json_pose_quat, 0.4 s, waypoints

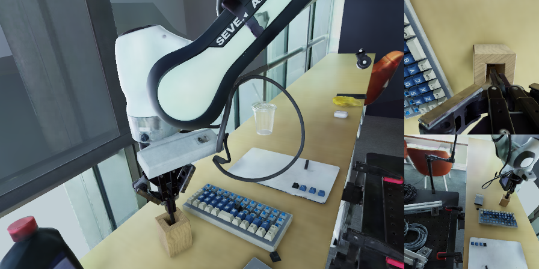R 668 279 107, 0 0 -100, 37 93 0, 8. Camera 352 557 450, 56 -72 -41, -81 -57 -9
{"arm": {"position": [0.668, 0.279, 0.107], "rotation": [0.001, 0.190, 0.982, 0.001], "gripper": 0.008}}

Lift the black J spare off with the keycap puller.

{"arm": {"position": [0.665, 0.278, 0.109], "rotation": [0.000, 0.190, 0.982, 0.001], "gripper": 0.000}}
